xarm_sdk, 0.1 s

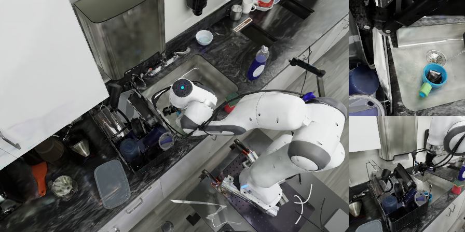R 472 89 283, 23 -17 -96, -28 -96 10, 88. Camera 46 510 1354, 34 -32 -89, -68 -73 0
arm.set_servo_cartesian([471.6, 89.0, 282.7, 173.8, -15.4, -14.5])
arm.set_gripper_position(850)

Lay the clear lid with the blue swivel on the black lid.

arm.set_servo_cartesian([439.1, 167.5, 310.7, 175.3, -11.1, -3.4])
arm.set_gripper_position(847)
